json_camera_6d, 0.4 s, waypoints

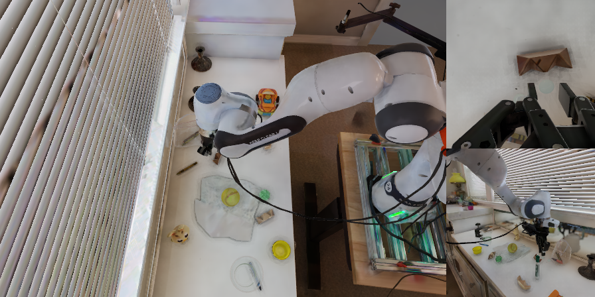R -43 0 1056, -2 43 91, -52 77 -37, 32. Camera 989, 0 -45 -89
{"arm": {"position": [-0.043, 0.000, 1.056], "rotation": [0.853, 0.478, -0.209, -0.521, 0.769, -0.371], "gripper": 0.032}}

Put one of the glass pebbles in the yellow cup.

{"arm": {"position": [-0.051, 0.015, 1.084], "rotation": [0.849, 0.475, -0.233, -0.529, 0.758, -0.382], "gripper": 0.038}}
